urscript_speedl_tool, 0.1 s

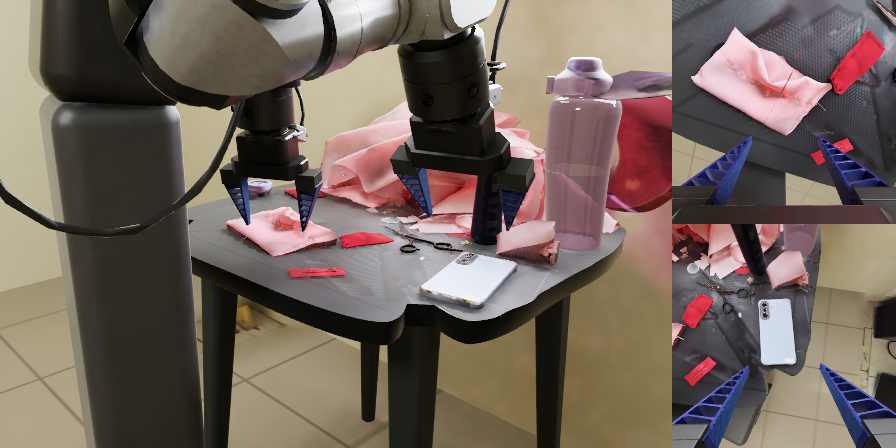R 164 210 721, 28 87 41, 82 0 -57, 102. L -95 277 914, 7 99 16, 93 -1 -37, 96. Camera 330, 0 29 96, 100 0 0

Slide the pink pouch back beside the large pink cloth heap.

speedl(in_tool([0.000, 0.000, 0.000, 0.00, 0.00, 0.00]), a=5) # right
rq_move(0) # right
speedl(in_tool([0.017, -0.032, 0.097, 0.00, 0.00, 0.00]), a=5) # left
rq_move(15) # left
